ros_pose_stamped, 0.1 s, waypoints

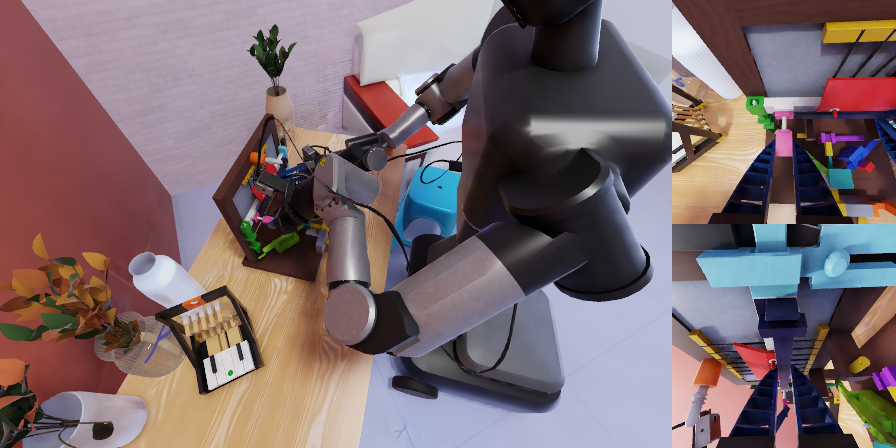R 510 -43 200, 86 51 -2, -3 1 -100, 15. L 478 91 202, 70 -1 -71, -2 -100 -1, 20. Camera 220 458 796, 13 -55 -83, -97 -22 -1
right_pose: {position: {x: 0.5100, y: -0.0425, z: 0.2000}, orientation: {x: -0.616, y: 0.359, z: -0.340, w: 0.613}}
right_gripper: {position: 0.0150}
left_pose: {position: {x: 0.4779, y: 0.0908, z: 0.2024}, orientation: {x: 0.926, y: -0.011, z: 0.378, w: 0.002}}
left_gripper: {position: 0.0197}

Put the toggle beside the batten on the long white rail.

right_pose: {position: {x: 0.5108, y: -0.0432, z: 0.2004}, orientation: {x: -0.615, y: 0.360, z: -0.341, w: 0.613}}
right_gripper: {position: 0.0000}
left_pose: {position: {x: 0.4837, y: 0.0908, z: 0.2033}, orientation: {x: 0.927, y: -0.006, z: 0.375, w: 0.002}}
left_gripper: {position: 0.0132}
